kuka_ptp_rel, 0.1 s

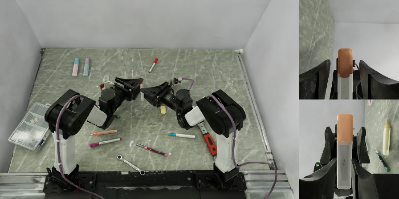R joints 29 115 39 74 -21 90, 364 7 129, 64 77 -2, -2 -1 -100, 23. L joints -29 115 40 73 4 -90, 410 29 127, 84 -53 -3, 3 -1 100, 49. Camera -180 15 950, 52 -3 -85, -2 -100 3

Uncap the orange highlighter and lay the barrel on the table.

R: GRIP(0.0)
L: PTP_REL {A1 0.06, A2 -0.01, A3 -0.04, A4 0.05, A5 0.08, A6 0.02}
L: GRIP(49.2)
